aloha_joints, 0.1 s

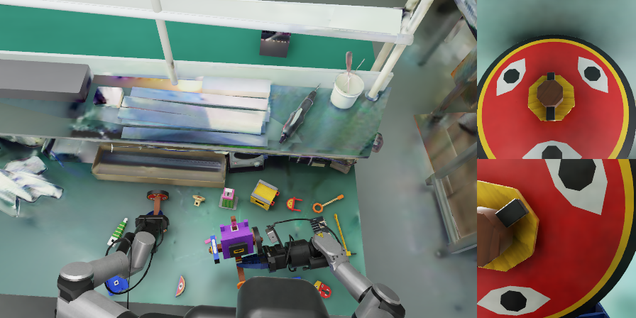R joints -31 -36 51 -70 34 -71 24, 244 35 208, -20 98 3, 55 14 -82, 21. L joints -36 70 -78 -91 164 -32 -24, 450 382 59, 71 7 -70, -11 99 -2, 22. Camera 57 56 1356, 45 1 -89, 6 -100 2
[-0.634, 1.229, -1.365, -1.587, 2.862, -0.556, -0.426, 0.22, -0.533, -0.635, 0.882, -1.219, 0.588, -1.243, 0.414, 0.21]

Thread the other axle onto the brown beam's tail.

[-0.643, 1.247, -1.370, -1.613, 2.880, -0.563, -0.417, 0.07, -0.525, -0.639, 0.882, -1.231, 0.589, -1.238, 0.412, 0.06]
